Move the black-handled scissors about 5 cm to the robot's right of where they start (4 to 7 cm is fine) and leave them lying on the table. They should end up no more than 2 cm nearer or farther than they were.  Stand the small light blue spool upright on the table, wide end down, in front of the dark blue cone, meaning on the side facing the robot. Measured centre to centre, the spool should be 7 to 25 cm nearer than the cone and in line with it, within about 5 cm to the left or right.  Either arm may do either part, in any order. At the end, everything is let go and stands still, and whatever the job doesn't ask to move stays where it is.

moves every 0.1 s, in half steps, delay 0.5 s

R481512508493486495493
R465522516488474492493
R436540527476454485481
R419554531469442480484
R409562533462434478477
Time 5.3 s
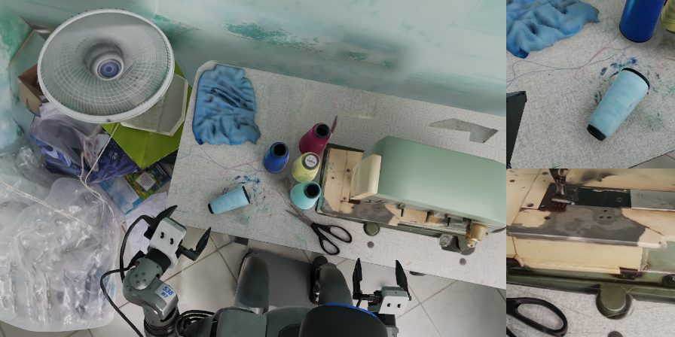C581 R572719235505530595600499495082e564690150 L470701257545557569585498447082e461701196

R408568529460434478484
R414572526460436478483
R417576525460438478490
R430580526460444478495
R439578528463450480500
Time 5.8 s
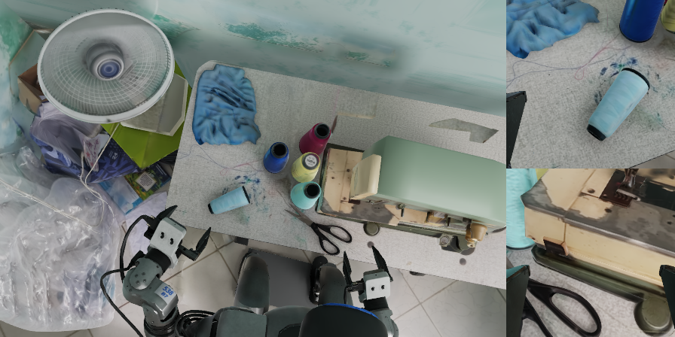C581 R558726243476543587595490531054e572697160 L470701257545557569585498447082e461701196

R453566521470462484500
R465552516477470487500
R483532508486484493500
R495514503493494497500
R500504502
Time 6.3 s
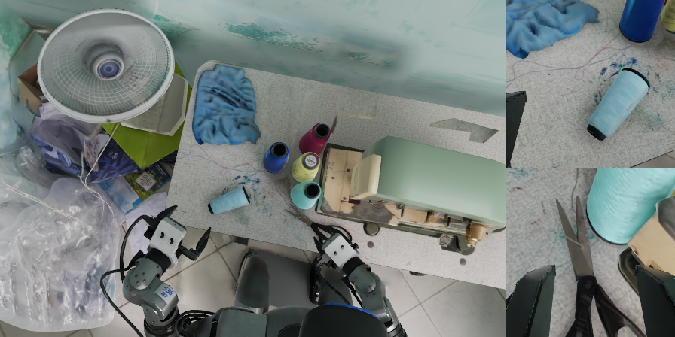C581 R540739252450566556568489573037e581709184 L470701257545557569585498447082e461701196

R499496506
R499496506
R499496506
R501496506
R501498506
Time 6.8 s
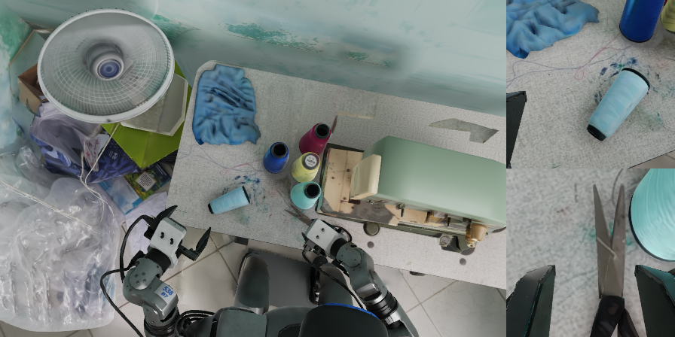C581 R536746253448574543558493581037e580710196 L470701257545557569585498447082e461701196

R501498504
hold
hold
hold
R504526509
R508546517
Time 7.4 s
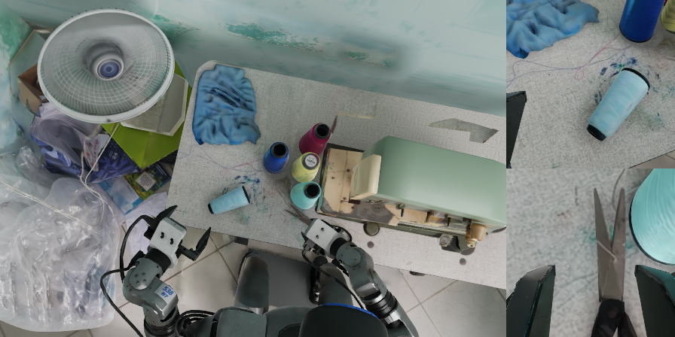C581 R535745254448574543557493582037e580710197 L470701257545557569585498447082e461701196

R509558521
R505538515
R502528508
R501522504
R500520502
R500516502
R498512500
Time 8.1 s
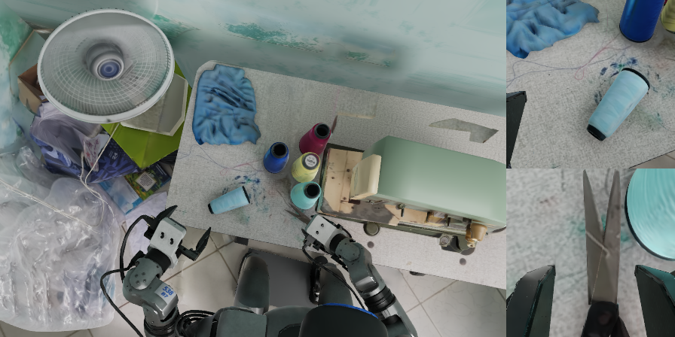C581 R537753256448574542558494582037e580710197 L470701257545557569585498447082e461701196

R498510500
R498506500500498500463
R498504500500498500463
R496502499500498500478
R497500497500500500484
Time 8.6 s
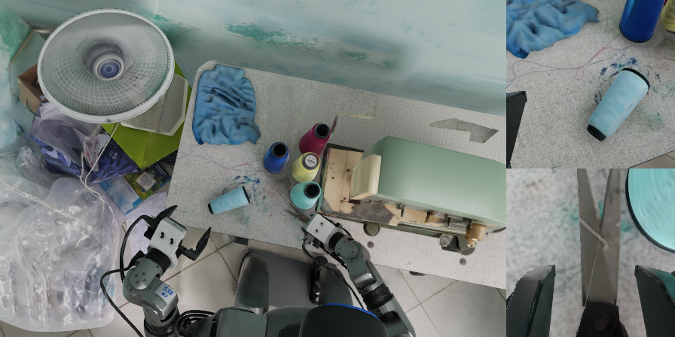C581 R537757257448574543558494581037e579711198 L470701257545557569585498447082e461701196

R497500497500500500484
R497500497500500500484
R498482498
R498464498
R498468498
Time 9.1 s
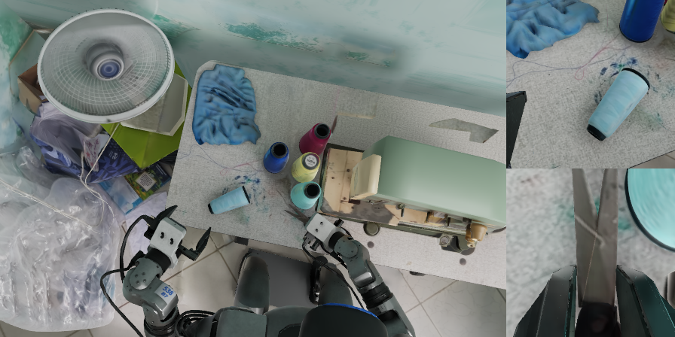C581 R537758257448574543558493581017e579711198 L470701257545557569585498447082e461701196

R502486500
R504496501
R504500501
R504498501
R504498501
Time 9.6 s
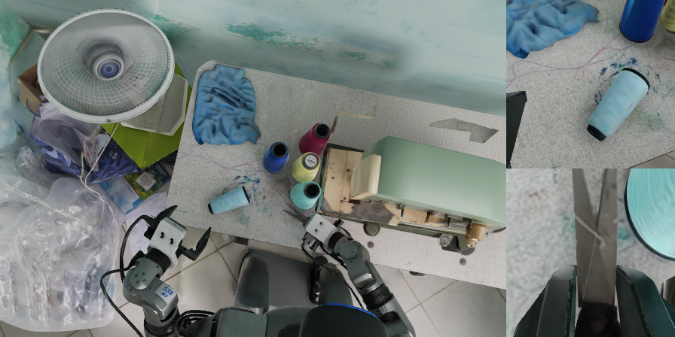C581 R536754257448574543558493581017e579711198 L470701257545557569585498447082e461701196

hold
hold
hold
hold
R517500492500496500490
R533498482
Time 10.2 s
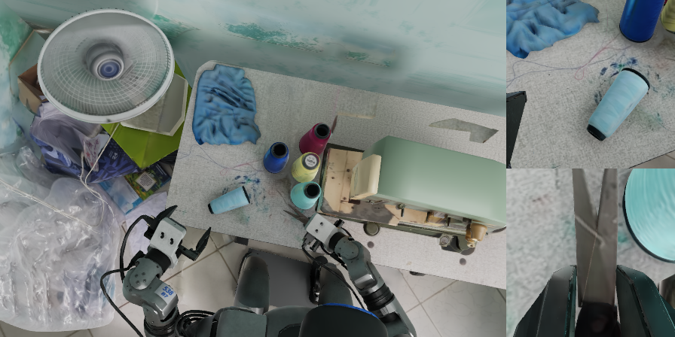C581 R536753257448574543558493581017e580710197 L470701257545557569585498447082e461701196

R550500478500494500490
R551500480503494503490
R545506490
R534510495
R518514500
R512516499
R504514499
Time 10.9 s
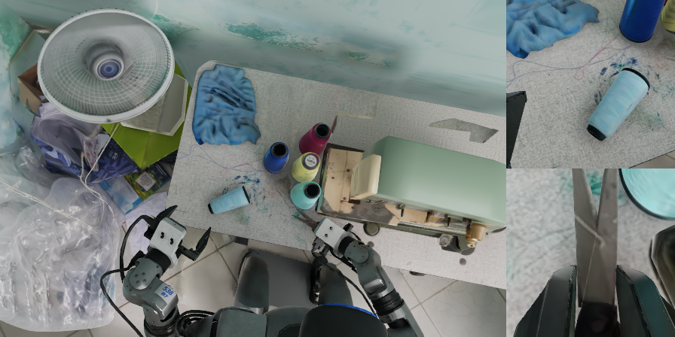C581 R545754253447575541555493583017e584709194 L470701257545557569585498447082e461701196

R500512500
R500508500
R500506502
hold
hold
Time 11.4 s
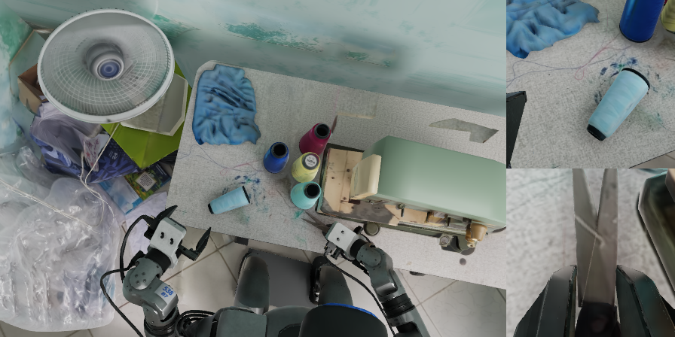C581 R549757252446574541554493584017e587707192 L470701257545557569585498447082e461701196

hold
hold
R500500500500500500520 L506524507502510502500
R500500500500500500520 L511550512504522501500
R500500500500500500516 L519588522509538504495
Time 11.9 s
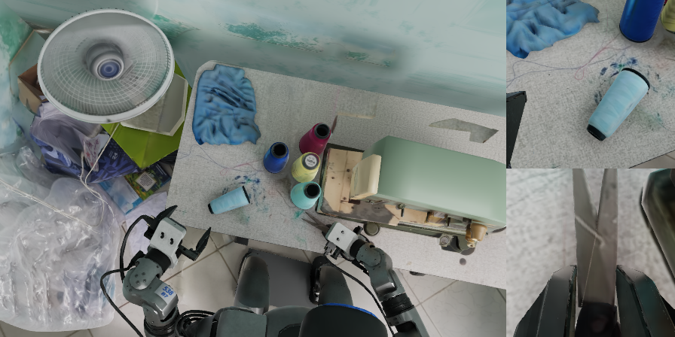C581 R549758252446573541554494584017e586708192 L470701257545557569585498447082e461701196

L527610529512550506495e519516492
R502482498 L532624532512558508494e508510510
R503464497 L536626531514560507500
R512434481 L535616527513554505495
R522416468 L529606520510548506500
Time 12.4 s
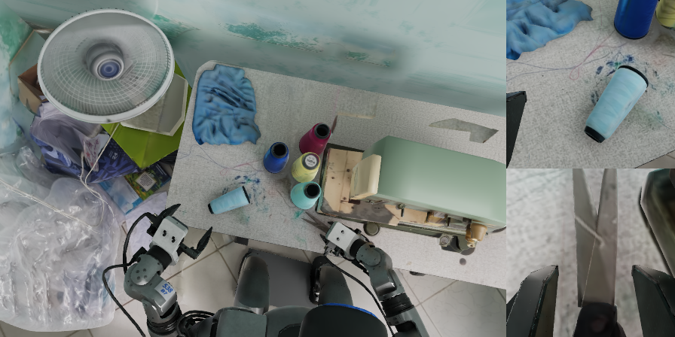C581 R549758252446573541555493583036e587707192 L472709258552555565579498439080e464704196

R527408455 L521582510507538505500e492498557
R524410452 L513564505505530505500e489492552
R522430460 L509534502504518501500
R515444474 L507510505504508499500
R510470488 L502496502
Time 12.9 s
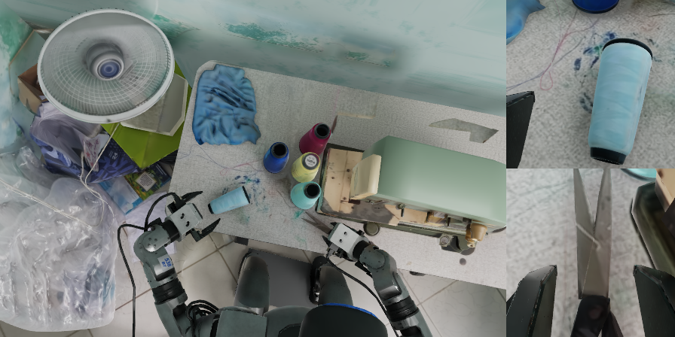C581 R551749249446574541554493584036e590705189 L478734266571553546550508414072e466707202

R506486492 L501490506
R505498497 L501490506
R505502497 L501490506
R505502497 L503492505
R505502497 L501494504
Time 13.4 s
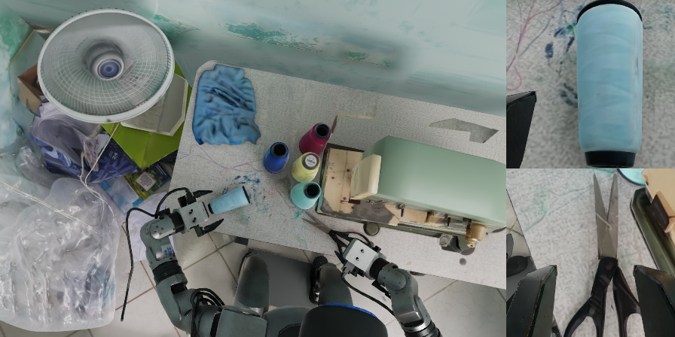C581 R554735242445573542554493584036e595700182 L479743266576554536538509408072e466707210

R505502497
hold
hold
hold
hold
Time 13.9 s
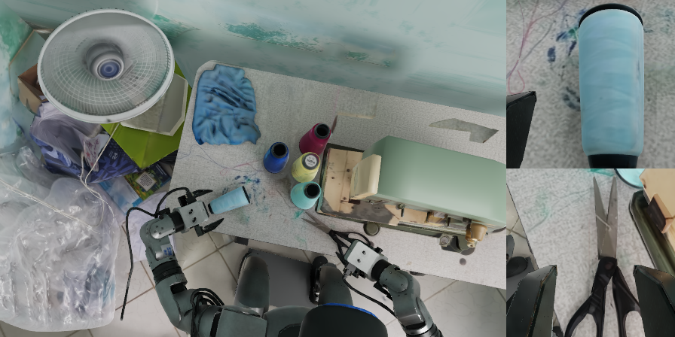C581 R555735242446573542555493584036e595700181 L480742266576554537537510408072e466707210

L505510503
L510522506
L513532505
L516538500
L516538500
L515538501
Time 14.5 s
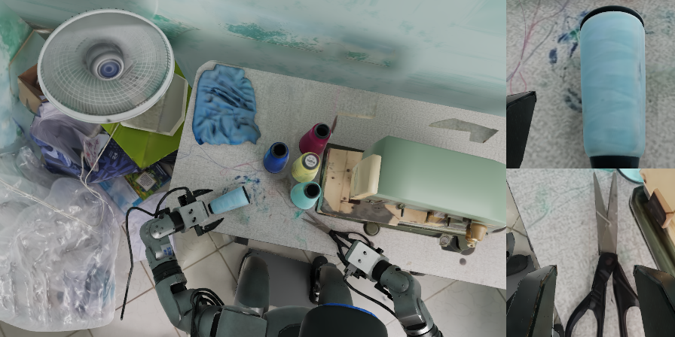C581 R555735241446573541555493583036e595699181 L480742267576553537537511408072e466707210

L515536501
L514538499
L516538498
L513530495
L511524493
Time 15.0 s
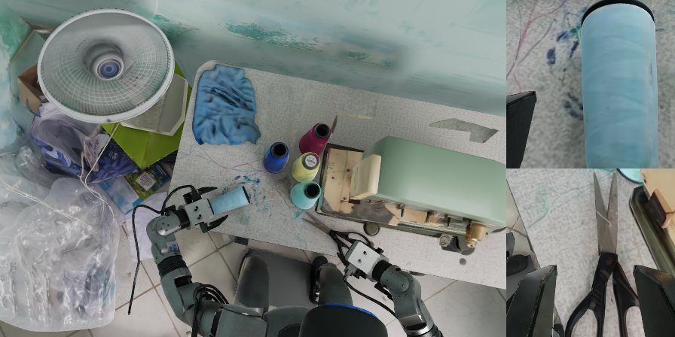C581 R555735241446573541555493583036e595699181 L483748269576553538538511408072e468708214

L511518495
L509514496498500498460
L507510494498500498460
L507508494498502500460
L505506497498502500460
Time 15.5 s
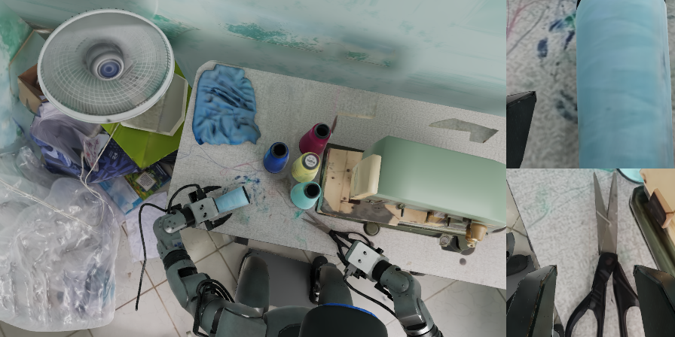C581 R555735241446573541555493583036e595699181 L484753270576553538538511408072e470708218

L505506497498502500460
L505506497498502500460
L505486495501504504490
L503466495502508508490
L502438500510516518490
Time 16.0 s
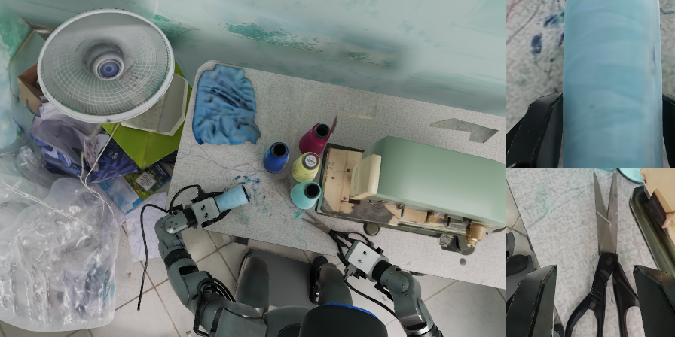C581 R555735241446573541555493583036e595699181 L485754270576553538538511408042e470709218

L502418510518522525490e463476463
L502436510517516519490e468478478
L506464509510508506490
L508488506
L501494504
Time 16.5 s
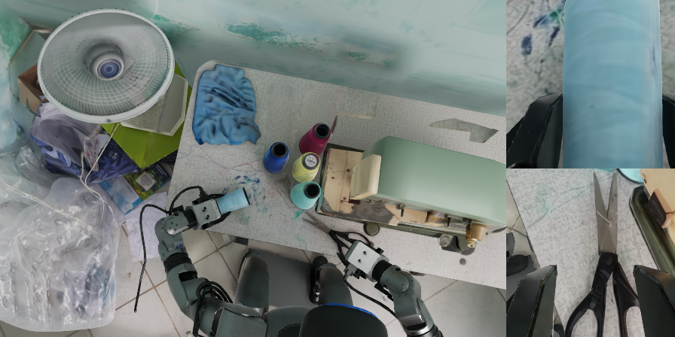C581 R555735241446573541555493583036e595699181 L485751268575557535533513407042e469708214

L499494504
L499494504
L499494504
L498496502
L498496502
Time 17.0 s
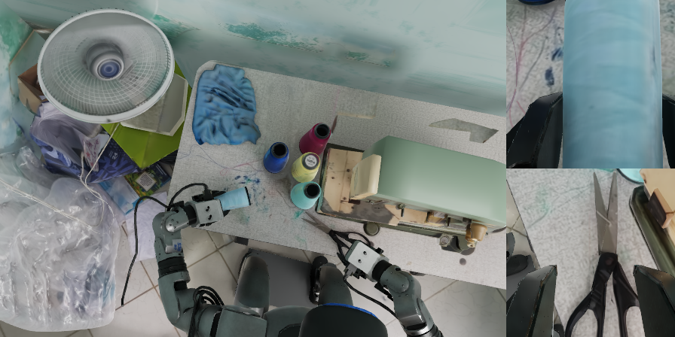C581 R555735241446573541555493583036e595699181 L486744269572561532525521405042e465706211

hold
hold
hold
hold
L508498500507510513490
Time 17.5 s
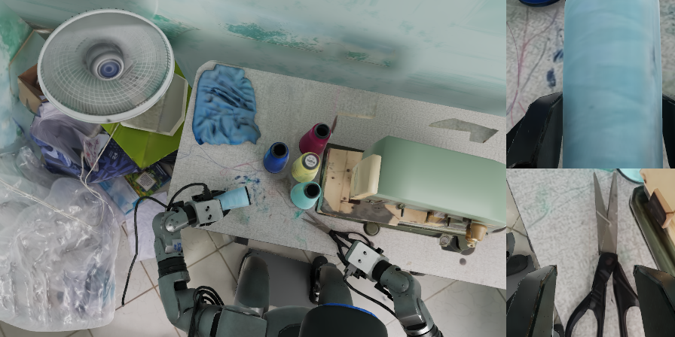C581 R555735241446573541555493583036e595699181 L486744269572560533525522406042e465706211

L517494502514520524490
L525492501521534540490
L529490500525542550490
L533488501529546557490
L535488502530546559490
L538488504530546559490
L537486508532546559490
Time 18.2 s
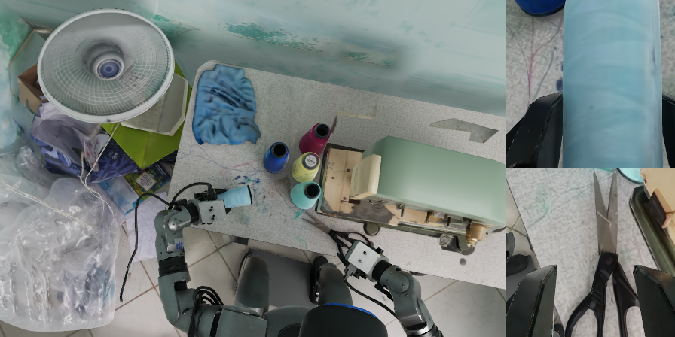C581 R555735241446573541555493583036e595699181 L488742270569565532514531406042e464705211

L536490506532546559490
L534492505530546559490
L532496505530546559490
L530496508532546559490
L528504504532546559490
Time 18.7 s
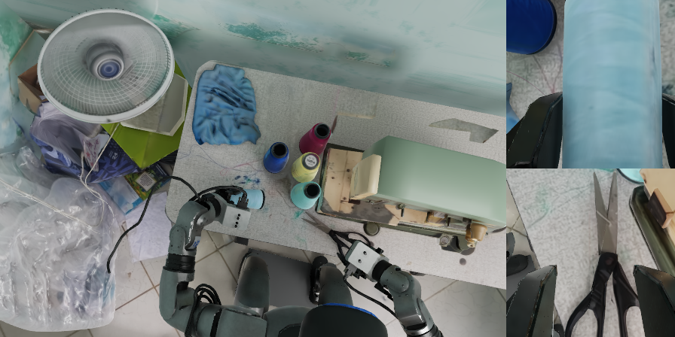C581 R555735241446573541555493583036e595699181 L496738271548583529465548420042e463704214

L526510504532546559490
L519514504532546560490
L515516505532546559490
L511522504531542555490
L507526505527538549490
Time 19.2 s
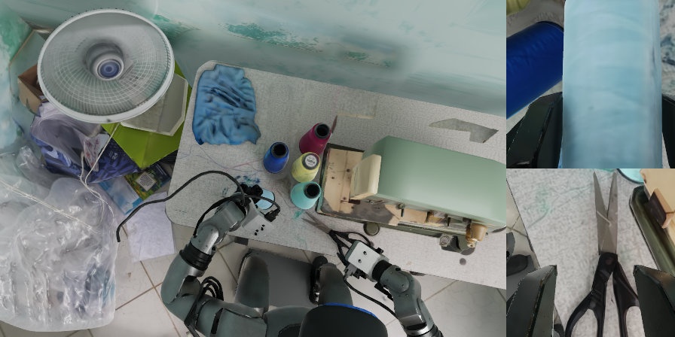C581 R555735241446573541555493583036e595699181 L504735273523590537423540451042e465703220

L505530503523530538490e506502507
L503530505519524529490
L499528504512512516490
L499522506506504507490
L501518504
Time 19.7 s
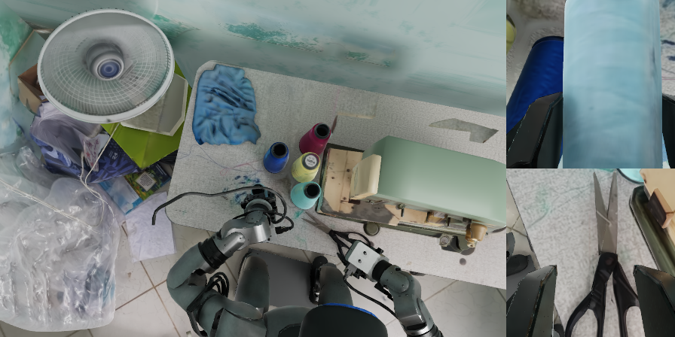C581 R555735241446573541555493583036e595699181 L507739273502585552401510487042e467703225

L498516502
L498508502
L498508500
L498508498
L498508498
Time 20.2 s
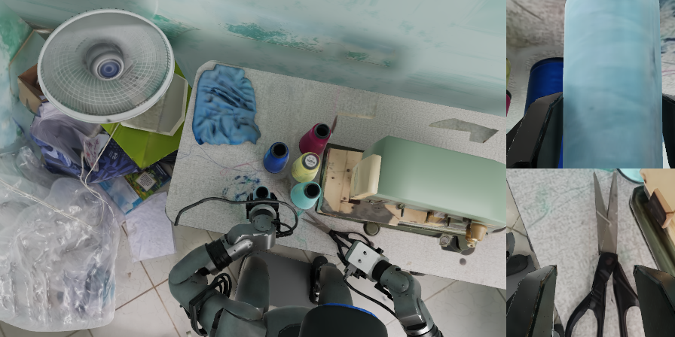C581 R555735241446573541555493583036e595699181 L508745274498582558400500498042e468704225

L497508497
L497508497
L497508497
L497508497
L497508497
L497508497
L497508497498500502528
L497508497499500504528
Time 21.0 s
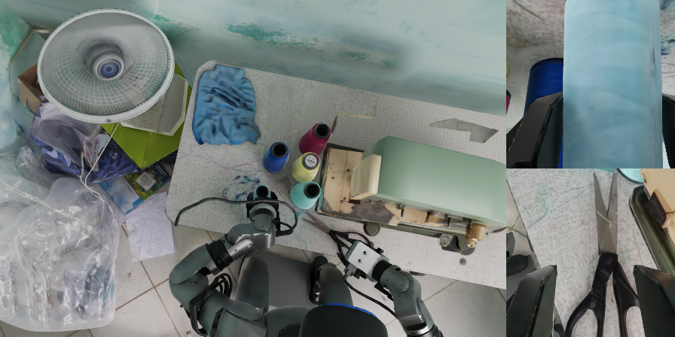C581 R555735241446573541555493583036e595699181 L508745275499581559400500498042e468704225

L499506496498500502525
L500498502502500502506
L501496504
L501496504
L500496502
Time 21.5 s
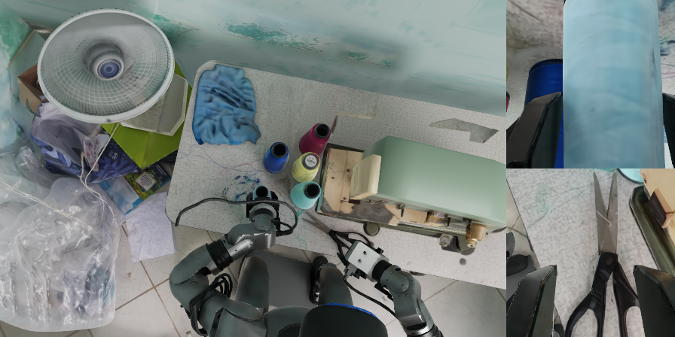C581 R555735241446573541555493583036e595699181 L507746274498582558400499498064e468704225

L502492483496504499500
L502486463491508498500
L499480441479516499500
L497472431471522498500
L491466432462528496500
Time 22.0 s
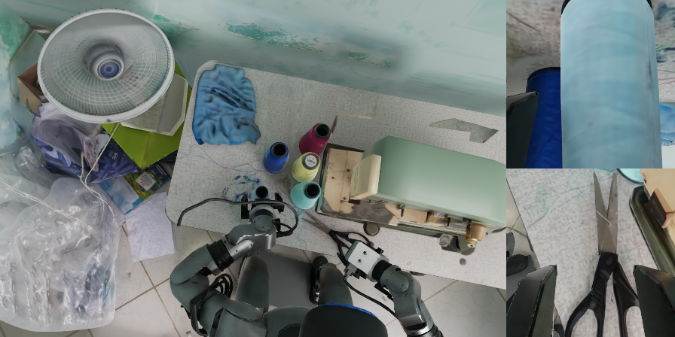C581 R555735241446573541555493583036e595699181 L507746274497581558400498498069e468704225

L487464435456530496500
L485466450458530497500
L487468462460528495500
L490478474470520494500
L490484482477512497500
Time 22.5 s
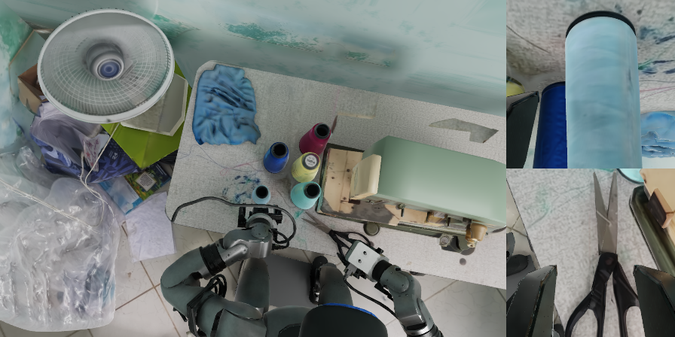C581 R555735241446573541555493583036e595699181 L506741263503589546400498510069e463699225

L496492491487506497500
L497494497493502497500
hold
hold
hold
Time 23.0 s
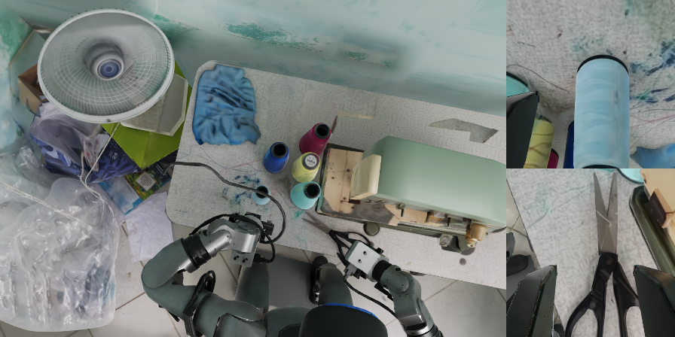C581 R555735241446573541555493583036e595699181 L502735256510597522404504527069e458688228

hold
hold
hold
hold
hold
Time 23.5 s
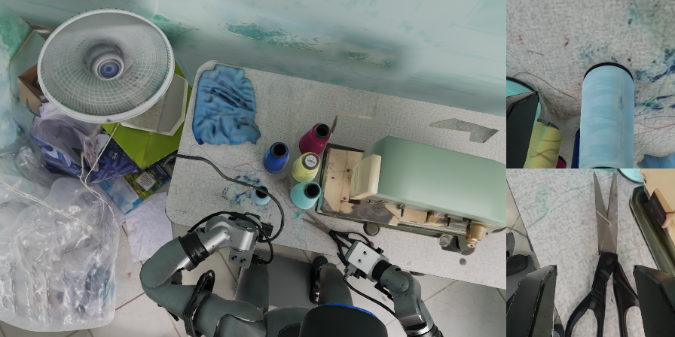C581 R555735241446573541555493583036e595699181 L502735256511597520404505529069e458687228

hold
hold
hold
hold
hold
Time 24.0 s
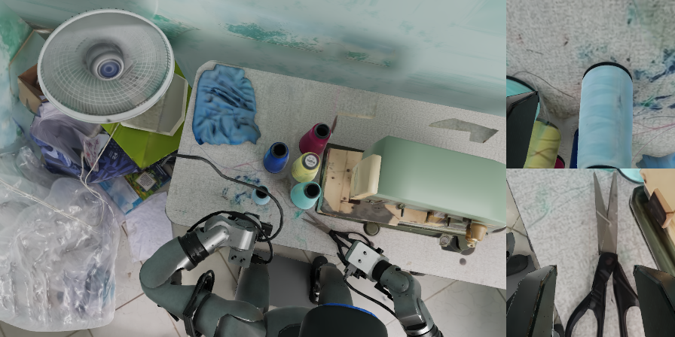C581 R555735241446573541555493583036e595699181 L502735256511597519404505528069e458687228

hold
hold
hold
hold
hold
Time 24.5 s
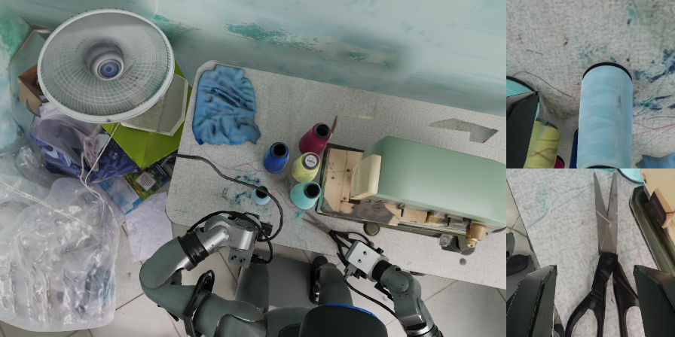C581 R555735241446573541555493583036e595699181 L502735256511597519404505528069e458687228

done
